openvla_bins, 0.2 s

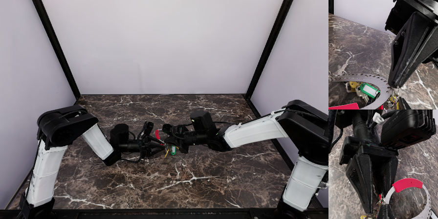R 12 136 703, -84 20 50, 16 -80 58, 2. L -12 161 725, 99 4 14, 12 37 -92, 27. Camera 656, 0 -76 -65

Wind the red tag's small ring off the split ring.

128 128 128 128 128 128 0 128 128 129 128 130 129 76
